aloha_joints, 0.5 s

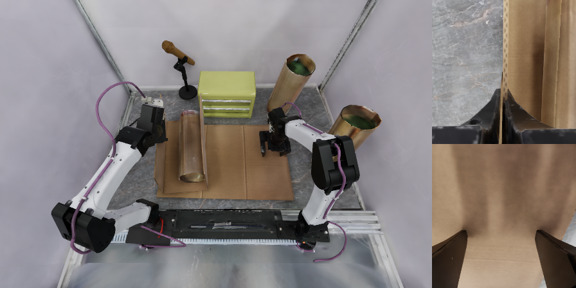R joints 16 110 73 -44 2 12, 333 -202 21, 17 2 -98, 8 -100 -1, 79. L joints -15 67 63 -45 -23 -12, 298 291 201, 68 23 -70, 18 -97 -15, 3. Camera -98 6 853, 49 7 -87, 8 -100 -3
[-0.254, 1.161, 1.092, -0.787, -0.406, -0.215, 0.03, 0.278, 1.913, 1.278, -0.767, 0.039, 0.214, 0.94]

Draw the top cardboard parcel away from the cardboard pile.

[0.095, 1.125, 0.996, -0.725, -0.167, 0.176, 0.00, 0.276, 1.917, 1.250, -0.743, 0.045, 0.210, 0.95]
